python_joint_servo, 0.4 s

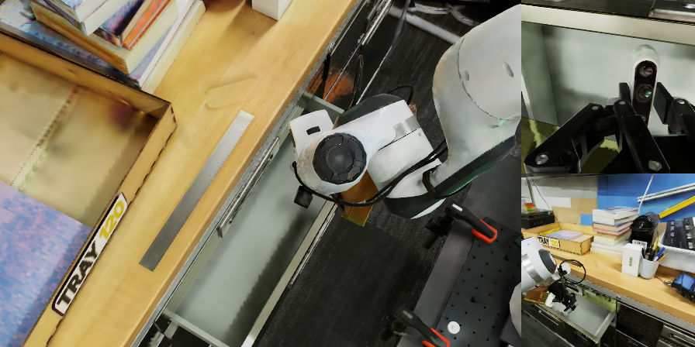R joints -2 15 1 -144 -64 162 54, 475 -9 194, 19 -28 -94, -5 95 -30, 24. Camera 316 446 1300, 20 -34 -92, -86 -51 0
arm.servo_j([-0.033, 0.257, 0.009, -2.512, -1.117, 2.821, 0.946])
arm.gripper.move(0.024)

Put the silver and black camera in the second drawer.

arm.servo_j([0.046, 0.467, -0.087, -2.369, -1.393, 2.872, 1.288])
arm.gripper.move(0.000)
